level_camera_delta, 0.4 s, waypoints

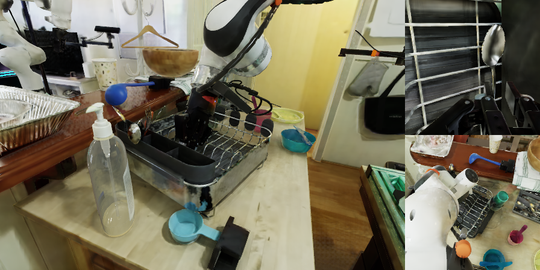R -32 278 453, -27 84 -47, -58 -54 -62, 19. Camera 380, 2 44 90, 100 -4 0

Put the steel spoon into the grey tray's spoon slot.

R484537480500499501499
